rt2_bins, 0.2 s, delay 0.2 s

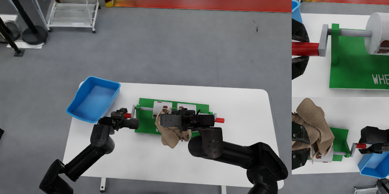R 487 -101 322, 40 31 -86, 91 -3 41, 11. L 594 138 105, 52 -21 -83, -84 7 -54, 28. Camera 79 2 1354, 45 2 -89, -1 -100 -2

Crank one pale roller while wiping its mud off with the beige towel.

0 136 127 127 129 127 127 255 128 128 128 128 128 128 255
